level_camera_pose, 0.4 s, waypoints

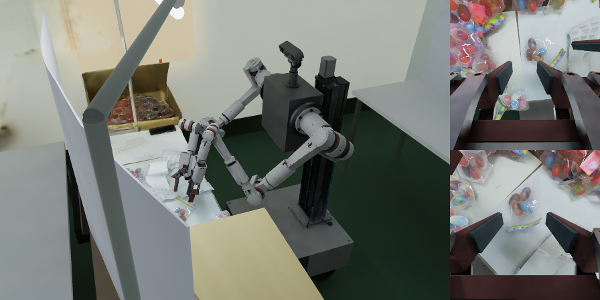R -199 1213 1416, -21 88 -42, -90 -1 43, 69. L -154 1156 1329, -28 96 -5, -24 -1 97, 42. Base. Camera 1320, 0 56 83, 100 0 0
R450803604479588458410499543069 L461789582472596495476499597042 B500500500

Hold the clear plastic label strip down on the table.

R454804628475584452411499545000 L451789604472596495476499597043 B500500499
